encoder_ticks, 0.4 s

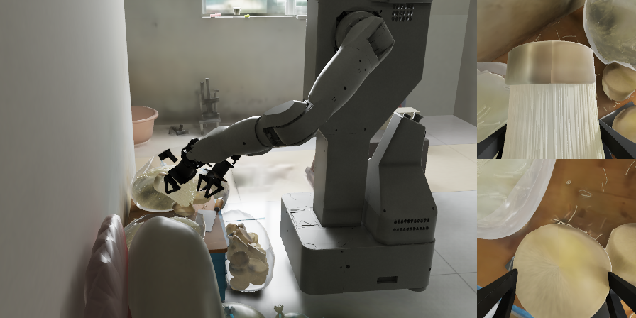R joints 3 -15 26 92 -24 -38 -2, 531 -29 110, 60 40 -69, 39 -90 -18, 73. L joints 56 43 -89 -86 81 28 -10, 639 94 195, 44 -42 -79, -57 -81 11, 67. Camera 552 1806 921, -8 -94 -34, -100 9 0
2080,1879,2342,3100,1772,1621,2022,73,2689,2535,1035,1065,2967,2370,1931,67

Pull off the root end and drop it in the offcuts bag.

2148,1822,2349,3169,1768,1622,1998,41,2678,2541,1024,1046,2917,2320,1958,41
